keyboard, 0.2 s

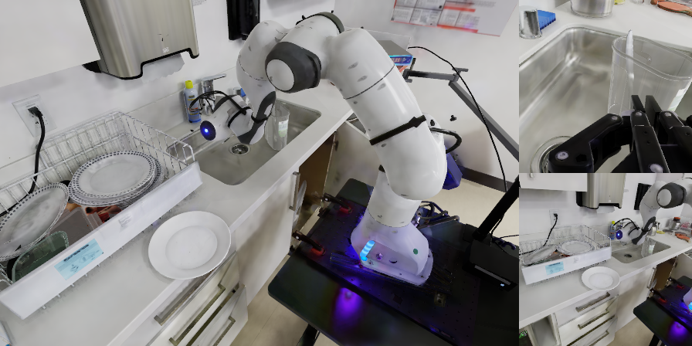R -39 597 1092, 40 32 86, 92 -11 -38, 10. Camera 686, 0 64 77, 100 0 0

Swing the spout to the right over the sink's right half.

> a20 r2 s17 k2 q3 x7
